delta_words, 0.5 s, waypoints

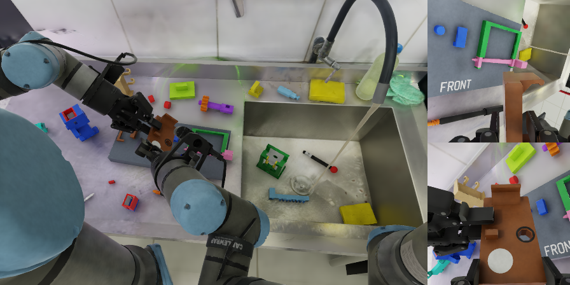R -162 593 303, -40 64 66, 71 67 -22, 66. L -180 589 368, 72 66 -22, 69 -71 12, 31. Camera 1020, -4 88 48, 100 4 0

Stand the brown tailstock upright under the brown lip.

R close 40 L left 20 up 19 away 7 tipaway 0 close 1
